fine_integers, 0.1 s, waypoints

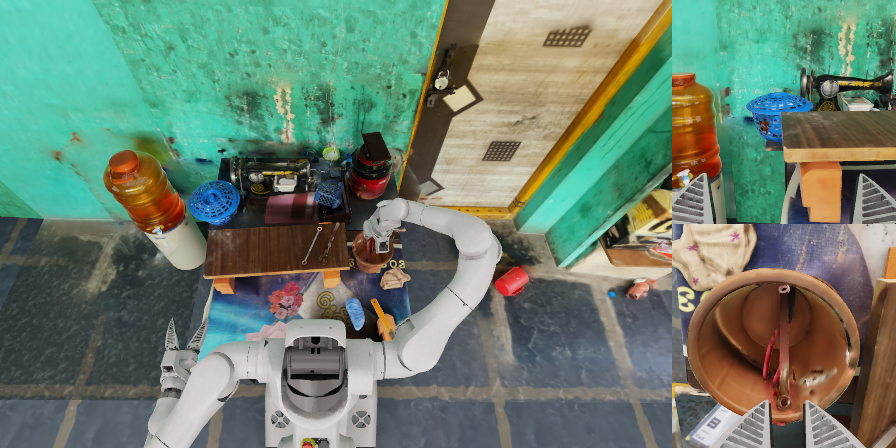R 544 -202 216, 30 4 -95, -11 99 1, 24. L 203 467 197, 98 3 -21, 3 -100 0, 108. Camera -163 -19 1507, 51 -3 -86, -1 -100 3
54390,-20190,21553,-1500,28318,409,2375,20258,46683,19728,-24257,-364,-19588,10778

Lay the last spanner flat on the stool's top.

54390,-20190,16553,-1497,28321,419,2532,20258,46682,19722,-24179,-411,-19708,11009
